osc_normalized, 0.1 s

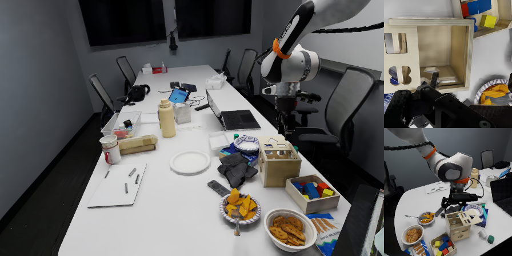R 400 -226 228, -13 16 -98, -61 76 21, 88. Camera 110 551 656, 66 -62 -43, -71 -70 -8

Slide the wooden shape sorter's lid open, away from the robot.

[0.000, 0.000, 0.000, 0.000, 0.000, 0.000, -1.00]
